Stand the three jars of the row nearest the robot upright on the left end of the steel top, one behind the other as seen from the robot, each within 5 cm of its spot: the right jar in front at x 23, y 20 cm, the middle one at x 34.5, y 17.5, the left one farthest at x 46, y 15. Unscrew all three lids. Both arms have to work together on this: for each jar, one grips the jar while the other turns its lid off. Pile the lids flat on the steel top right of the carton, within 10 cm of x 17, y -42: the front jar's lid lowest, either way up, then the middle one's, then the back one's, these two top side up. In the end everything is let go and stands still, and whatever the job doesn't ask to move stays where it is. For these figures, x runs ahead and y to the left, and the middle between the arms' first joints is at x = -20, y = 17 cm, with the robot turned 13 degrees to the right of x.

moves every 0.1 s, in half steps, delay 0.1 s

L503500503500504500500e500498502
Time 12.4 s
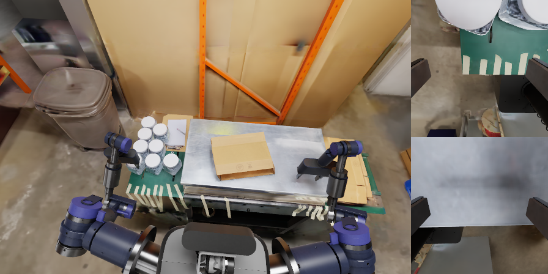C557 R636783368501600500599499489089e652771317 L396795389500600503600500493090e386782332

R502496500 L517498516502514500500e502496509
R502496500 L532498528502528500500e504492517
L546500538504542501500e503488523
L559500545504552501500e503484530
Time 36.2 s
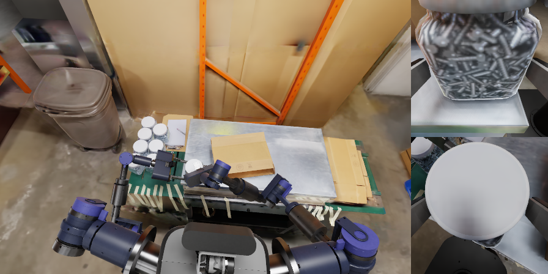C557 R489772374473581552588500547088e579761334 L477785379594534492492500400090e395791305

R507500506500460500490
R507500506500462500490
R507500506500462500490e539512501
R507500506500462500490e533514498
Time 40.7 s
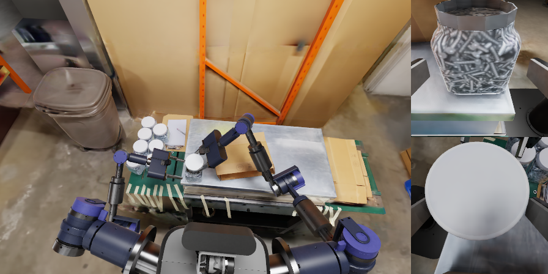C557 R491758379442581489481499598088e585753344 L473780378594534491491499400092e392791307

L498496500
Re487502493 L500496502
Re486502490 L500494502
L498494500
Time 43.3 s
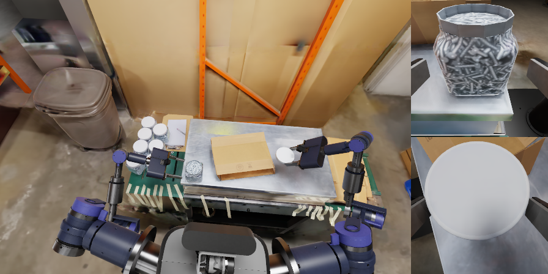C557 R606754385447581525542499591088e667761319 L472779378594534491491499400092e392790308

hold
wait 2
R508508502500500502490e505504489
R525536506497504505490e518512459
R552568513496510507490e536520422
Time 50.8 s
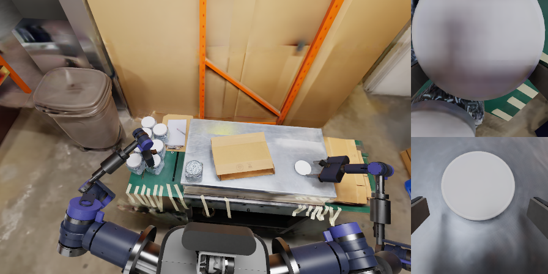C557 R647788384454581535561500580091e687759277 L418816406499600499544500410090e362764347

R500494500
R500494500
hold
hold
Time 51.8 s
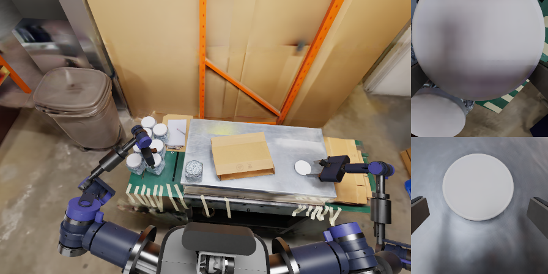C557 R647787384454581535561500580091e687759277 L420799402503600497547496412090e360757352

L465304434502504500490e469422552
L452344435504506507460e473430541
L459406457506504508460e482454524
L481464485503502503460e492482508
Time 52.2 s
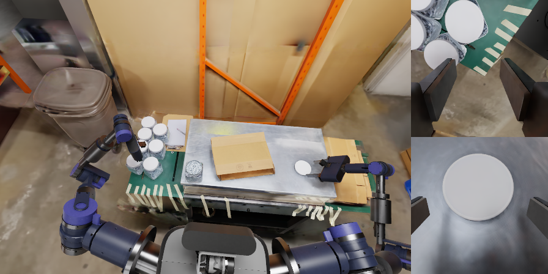C557 R647787384454581535561500580091e687759277 L413766390500600500544500410023e356746360

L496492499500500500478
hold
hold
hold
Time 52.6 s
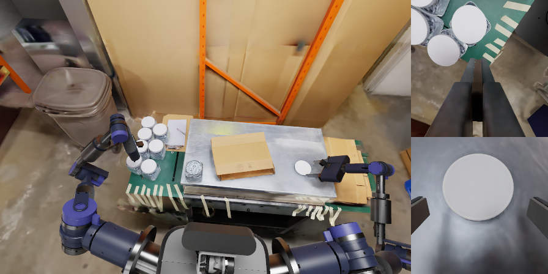C557 R647787384454581535561500580091e687759277 L412765389500600500544500410000e355744361

L498500500500500500540
L498500500500500500540
L500500500500500500540
L500500500500500500540
L500500500500500500539
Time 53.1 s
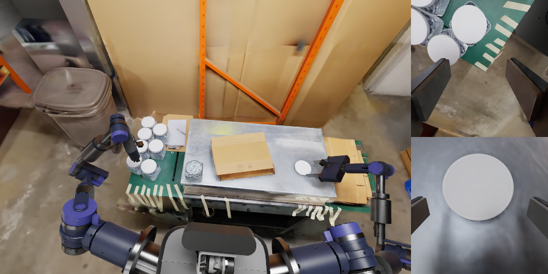C557 R647787384454581535561500580091e687759277 L412765389500600500544500410072e355744361

L500500500500500500519
hold
hold
hold
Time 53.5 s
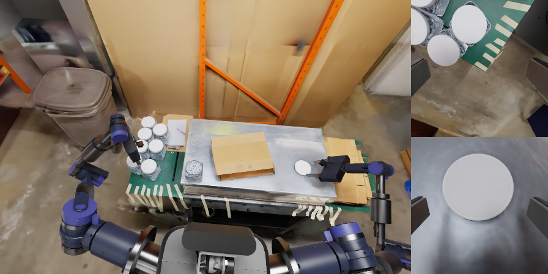C557 R647787384454581535561500580091e687759277 L412765389500600500544500410091e355744361

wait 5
L500502502500502500500e500500500
L503510505500506500500e500504498
L504518507498512500500e501510494
L505528512499520498500e500514490
L509536515499524498500e499520485
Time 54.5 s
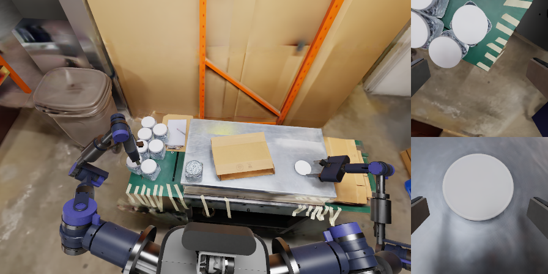C557 R647787384454581535561500580091e687759277 L412768391500600499535499406091e355745360

L508542516499526498500e502522484
L506550518501530496500e501526480
L503556519500534498500e499528477
L502560519500536500500e501526478
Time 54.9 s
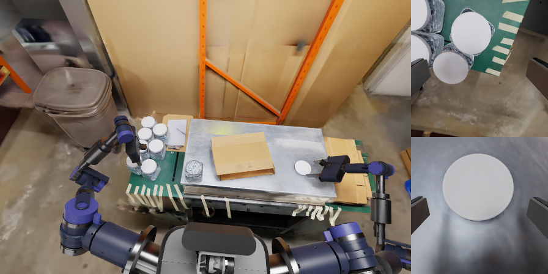C557 R647787384454581535561500580091e687759277 L413778395502600499513498401091e355750356

L500560518500536498500e501526478
L497564520500536498500e500528475
L494564517502536500500e502526476
L490564514501534502500e500524475
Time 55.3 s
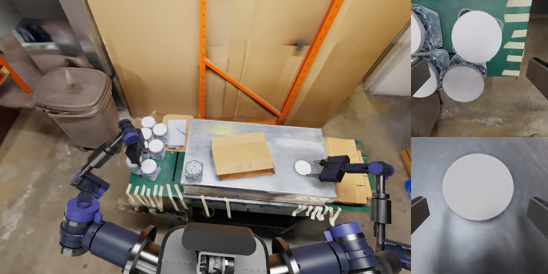C557 R647787384454581535561500580091e687759277 L413791399502600499484499401091e355756351

L489560512501532502500e501522478
L489554510501530502500e501520480
L490546508501526502500e500516484
L490538506501522502500e499512485
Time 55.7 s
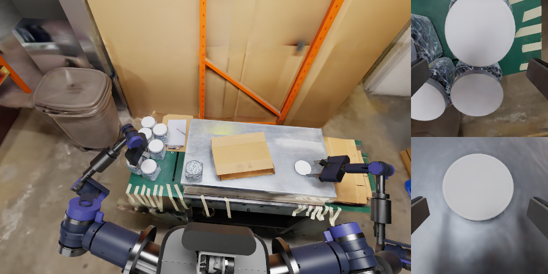C557 R647787384454581535561500580091e687759277 L411802402501600500462500407091e355760347

L491530504500516502500e500510490
L495518503500510502500e501506494
L498508500e500502498
hold
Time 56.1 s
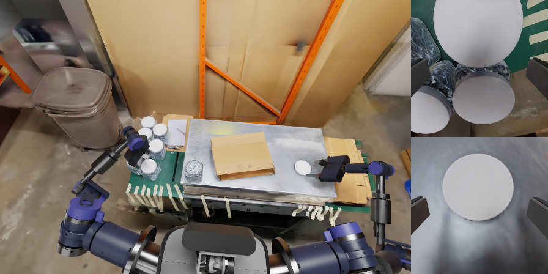C557 R647787384454581535561500580091e687759277 L410806402500600500455499411091e355761345

hold
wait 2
L500510502
L500520502
L498516500
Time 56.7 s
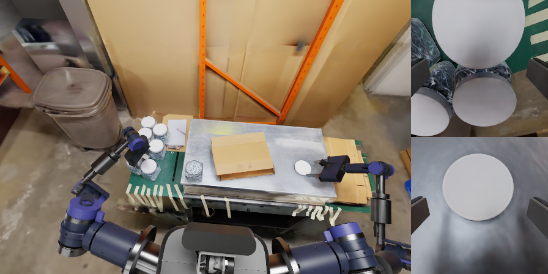C557 R647787384454581535561500580091e687759277 L410808402500600500455500411091e355762344

L498514500
L500516500
L500518500
L500510500
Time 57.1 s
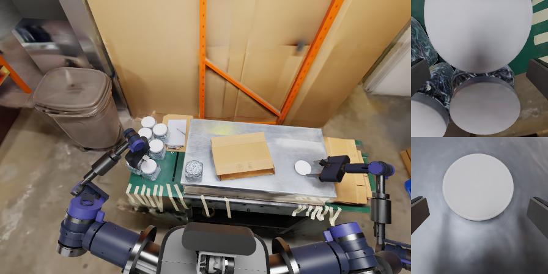C557 R647787384454581535561500580091e687759277 L410811403500600500455500411091e355762343

L500508498
L500512498
L500512498
L500510500
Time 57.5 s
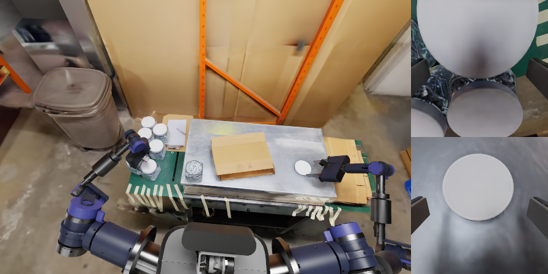C557 R647787384454581535561500580091e687759277 L410813402500600500455500411091e355763342

L502510500
L504508499
L505504497
L505504497
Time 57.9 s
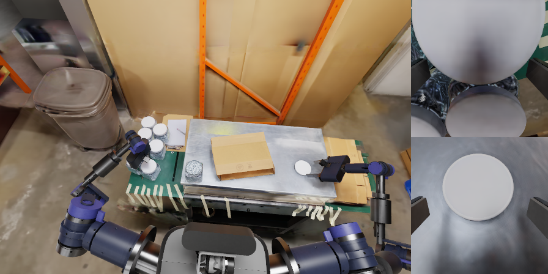C557 R647787384454581535561500580091e687759277 L410815402500600500455499411091e355763342

L505504497
L505504497
L505504497
L502502499
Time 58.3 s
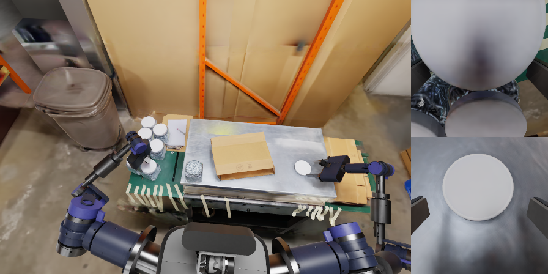C557 R647787384454581535561500580091e687759277 L411816402499600500454499411091e355764342

L502500499
L505500497
L505500497
L505500497
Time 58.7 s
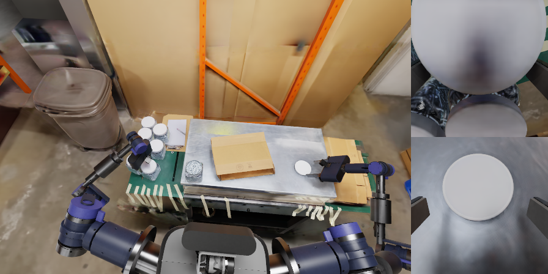C557 R647787384454581535561500580091e687759277 L412816401500600500455499411091e356764342

L505500497
L505502497
L504502499
L504500499
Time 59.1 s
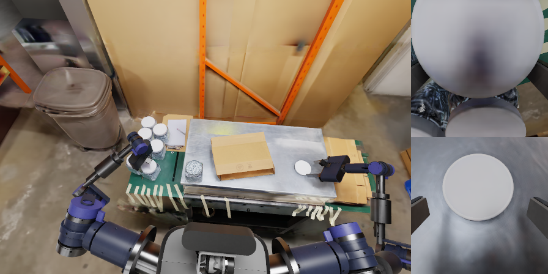C557 R647787384454581535561500580091e687759277 L412816401499600500454499411091e356764342

L505500497
L502500499500498500460
L500500498500500500460
L500500500500500500460
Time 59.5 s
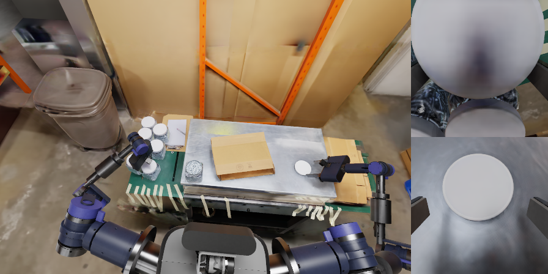C557 R647787384454581535561500580091e687759277 L413816401499600500455499411090e357765342

L502500500500500500460
L500500500500500500460
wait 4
L507484504e500492510
L521444513501500496490e499468539
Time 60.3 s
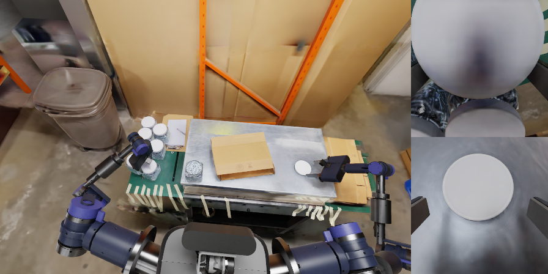C557 R647787384454581535561500580091e687759277 L413816400499600499455498411090e357762345

L536396523501502494490e495436569
L535356527e493406589
L527338517e488388590
L511340505e485380577
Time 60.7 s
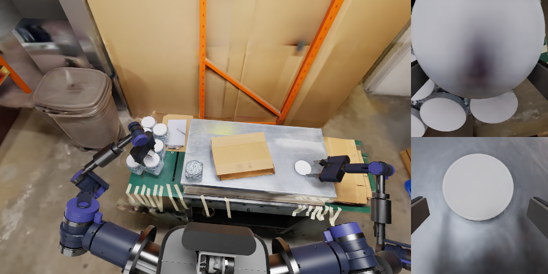C557 R647787384454581535561500580091e687759277 L421790403502600499454500411090e355747357

L498356493501500502490e482386557
L489388487501500504490e484406539
L490430491e490442522
L494472499e496476507
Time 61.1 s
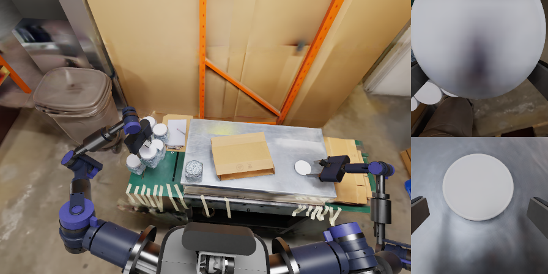C557 R647787384454581535561500580091e687759277 L420767401500600499454499411090e353730367

L498494501
hold
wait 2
L515500506500498500490e517502508
L551502521500492498490e552512523
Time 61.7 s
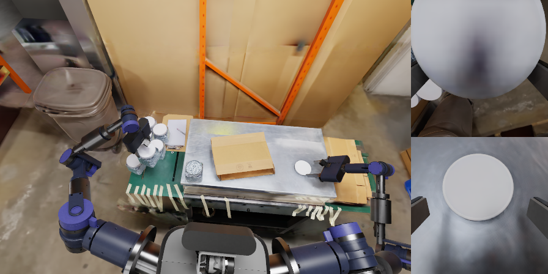C557 R647787384454581535561500580091e687759277 L420766401499600499455498411090e357729369

L599506535501486496490e598520538
L641506539499480496490e639524546
L669506531499478498490e669520543
L681504518498480500490e682514530
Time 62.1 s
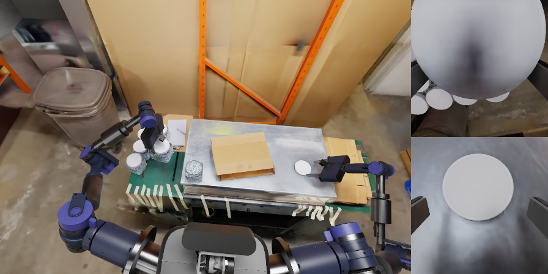C557 R647787384454581535561500580091e687759277 L447768409501600499469499405090e379732375

L679500501500482502490e680506513
L660498484500484502490e661500498
L621498478499488504490e622496491
L574498483501492504490e577496490
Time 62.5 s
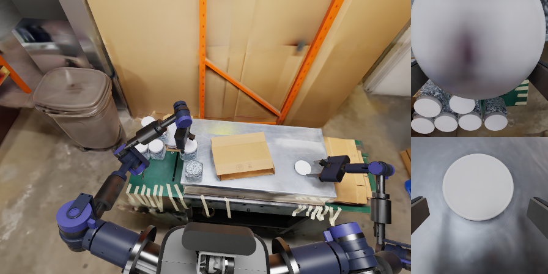C557 R647787384454581535561500580091e687759277 L480768407500600498481498402090e409733378

L529498491e528500495
L504500499
hold
hold
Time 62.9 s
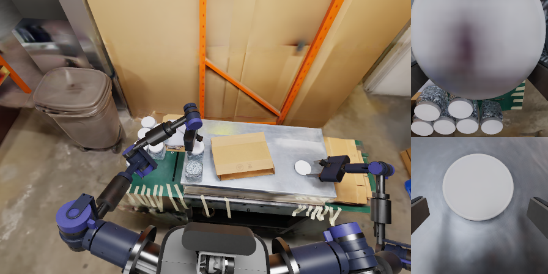C557 R647787384454581535561500580091e687759277 L483768406499600499483499402090e417733377

hold
R496490501500502500500 L500510500
R489480503500506500500 L500520500
R491482502 L500520498
R491482502498504500500 L500516500
R487478503498506500500 L500516500
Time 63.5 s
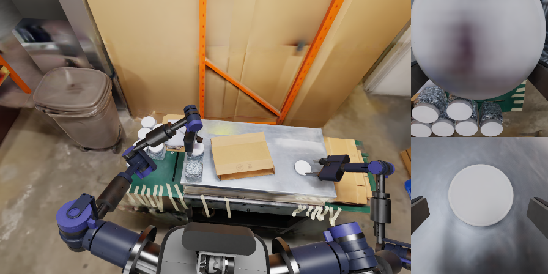C557 R645782384454581537564501577091e687759278 L483771406498600499483499401090e416735376

R491480504 L500512500
R489482503500504498500 L500508500
R487478503499506498500 L500508500
R489482503 L500506500
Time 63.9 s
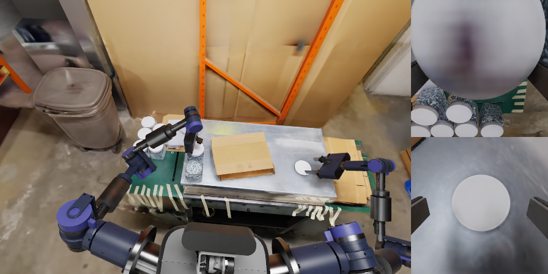C557 R642778385457582538567501575091e688758281 L483773406498600499483499401090e416736376

R489482503500504500500 L500506500
R487478503500508500500 L500506500
R489484503 L500506500
R489484503500504498500
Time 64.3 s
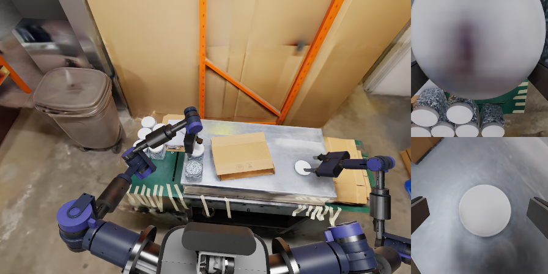C557 R640774386458582539569501572091e688757284 L483774406499600499482499402090e415736375

R485480502498506500500
R489484503 L500502500
R488484505500504498500 L500502500500500500514
R484480504500508498500
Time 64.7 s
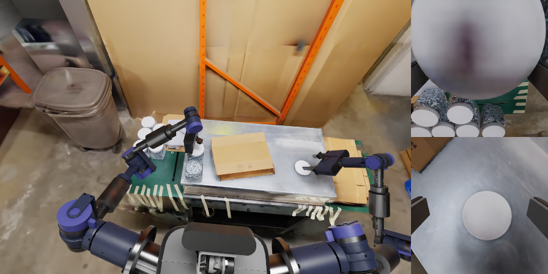C557 R637771386460582540572501569091e688757287 L483774406499600499482499402090e415736375

R487484503
R487484503498504500500 L492498500
R484480504498506500500 L485496501
R489484503 L489496501
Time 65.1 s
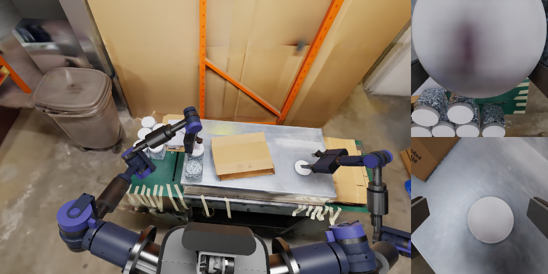C557 R634767387462583541575501566091e687756291 L482773407499600500483500402092e414736376

R487486503500504498500 L491490502498500491500
R483484504498508500500 L489482501498500485500
R486486505 L489486501499500489500
R487486503500504498500 L492488500498500491500
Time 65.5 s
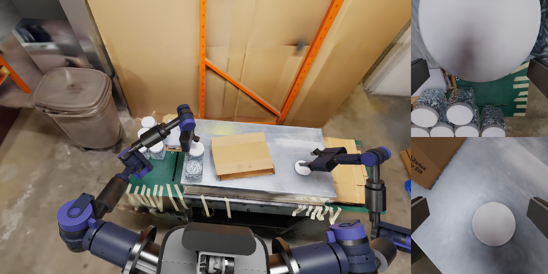C557 R631764388464583542577502563091e687755296 L480770407506600499483500401092e410738376

R483482504500506498500 L490484500497500487500
R487486503 L489490501499500489500
R487488503500502500500 L489498501496498483500
R483484504498504500500 L488500499495498472500
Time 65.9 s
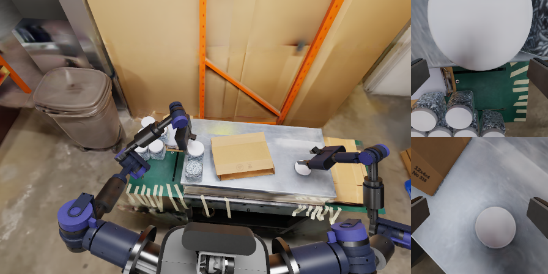C557 R629761388466584543579501561091e686755300 L479768407516599497484500401092e404740375

R484488504 L487502501497498479500
R484488504500504500500 L487504501497498479500
R480484505500506500500e496492526 L485502501496500472500
R486486505e499490520 L485504501497500479500
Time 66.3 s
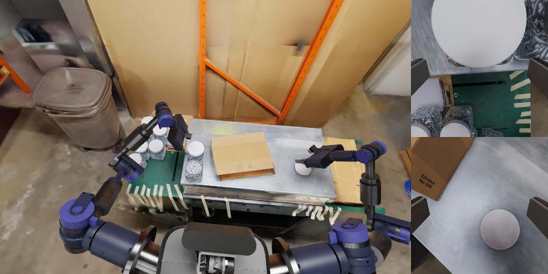C557 R625758389468584543582502558091e684754305 L476768408535594495485500401092e395747371

R486488505500504498500 L488504499495498478500
R481486503 L488504499495498470500
R483488504500502500500 L488504497497498479500
R484488504500504500500 L490508498497498479500
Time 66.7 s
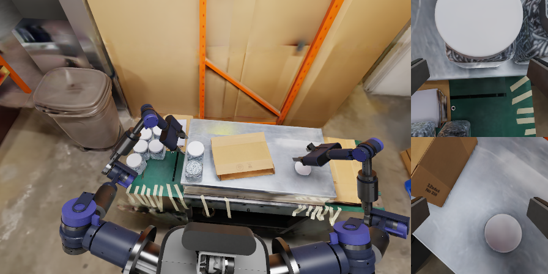C557 R622755390469584544583501556091e682753310 L473770408550586493487499401092e386755364

R480484505498506500500 L490510500497498470500
R483488504 L490512498497498479500
R483488504500502500500 L490516498497500479500
R480486505500504500500 L490518498496500472500
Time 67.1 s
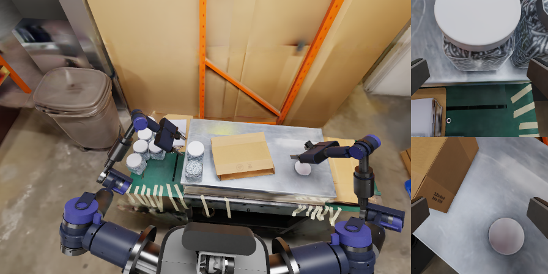C557 R618753390471585544585501553091e679752316 L473770408566575492487501401092e380762356

R483490504 L493516496495498478500
R483488504500504498500 L494518499495498478500
R480486505499506498500 L498522500496498472500
R483488504 L499518498497498477500
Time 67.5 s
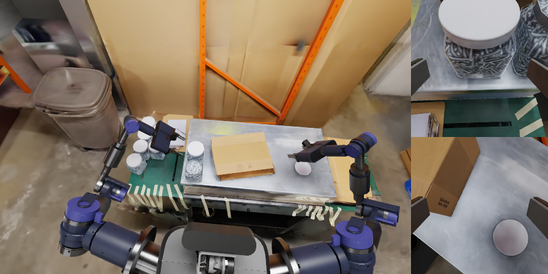C557 R614750391473585545587501550091e675752321 L471774408579561492489500401092e376769348

R481490503500502500500 L499518496498500483500
R478488505500504500500 L500520498498500481500
R482490506 L502514499498500485500
R480490505500504500500 L503514497497500487500
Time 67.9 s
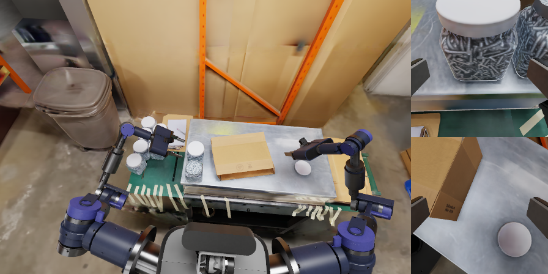C557 R611748392474585545587501549091e671751327 L471778407586551491490499401092e376774341

R478488505 L504516499499500485500
R481490503500504500500 L505516497499500485500
R483492504 L507514498498500485500
R483492504500502500500 L507514498497500487500
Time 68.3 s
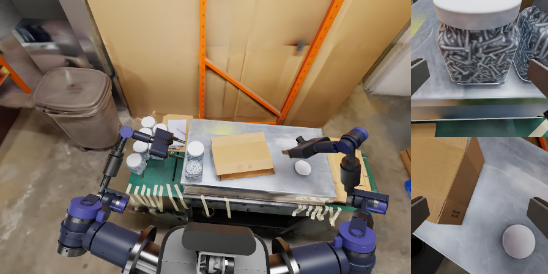C557 R607746393476586546589501546091e667750332 L472781407591541491490500401092e377777337

R484492504499504498500 L507512498499500489500
R487494503 L507512498500500490500
R487492503 L502506499
R487494503500502500500
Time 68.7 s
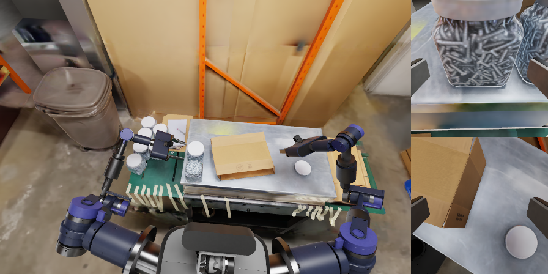C557 R604745394478586546590500544091e664749336 L473783407593535491490500400092e378779334

R489496503
R489496501500502500500
R491496502
R491496502
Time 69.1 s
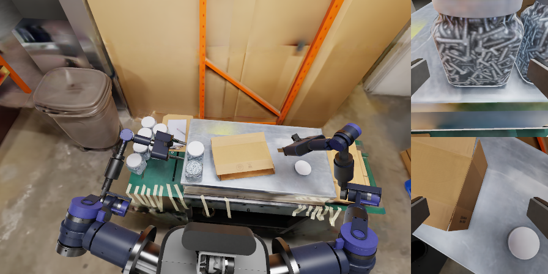C557 R601744394478586546590500543091e661748338 L473783407593535490490500401092e378779334

R494498501500502500500
R494498501e482506508
R494498501e480506507
R493498502
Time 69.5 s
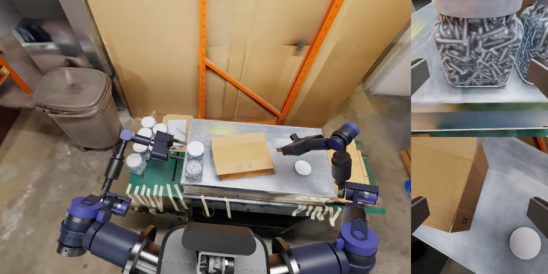C557 R600744394479586546591500542091e659748339 L473783407593535490490500401092e378779334

R496498501
R496498501500502500500
R496498501
R494498501
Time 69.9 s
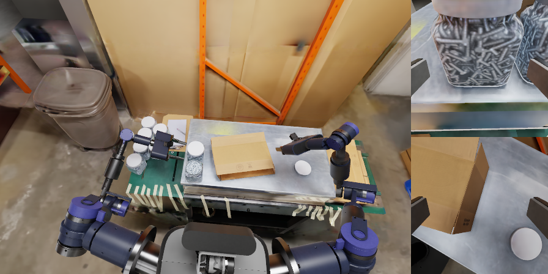C557 R599743395479586546591500541091e657749340 L473783407593535490490500401092e378779334

R494500501
R496498501e482506506
R496498501500502500500e480506507
R494498501
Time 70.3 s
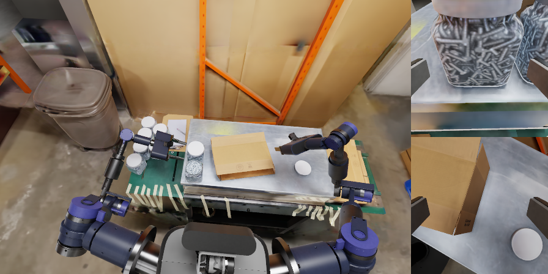C557 R598743395480586546591500540091e655749341 L473783407593535490490500401092e378779334

R496498501
R496500501
R496500501
hold
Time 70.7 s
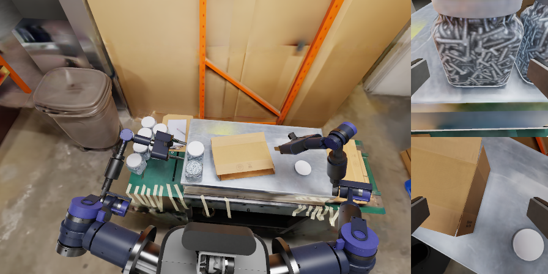C557 R598743395480586546592500540091e654749342 L473783407593535490490500401092e378779334

Re489502503
Re489502503
hold
hold
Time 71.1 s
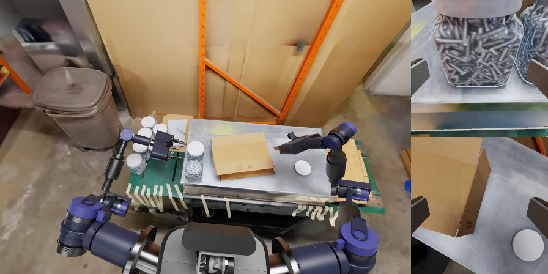C557 R597742395480586547592500540091e652749343 L473783407593535490490500401092e378779334

hold
R486504507498502501500e484502506
R448514520495504505500e457508516
R394528536493506511500e420514526
R343540546491508510500e385516532
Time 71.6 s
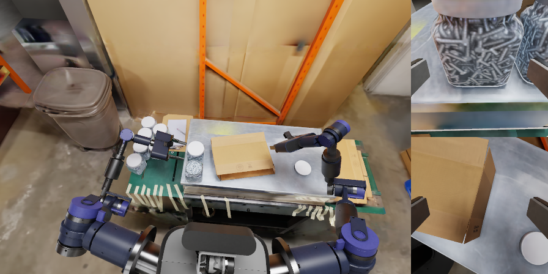C557 R587746399478587544593505537091e642751345 L473783407593535490490500401092e378779334

R307548541492508508500e357512531
R274552531495506505500e336508522
R260552513500506502500e324500510
R261544493505506497500e328492497
